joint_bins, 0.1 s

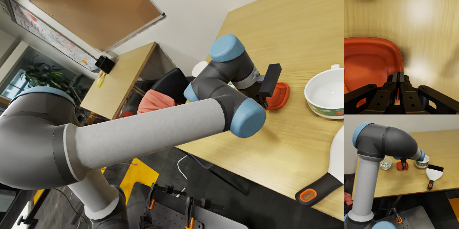R joints -221 -52 96 -133 -90 63, 574 -319 33, -1 1 -100, -97 23 1, 1. Camera 241 -516 585, 36 71 -60, 27 -70 -67

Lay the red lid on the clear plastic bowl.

128 127 128 129 128 128 48
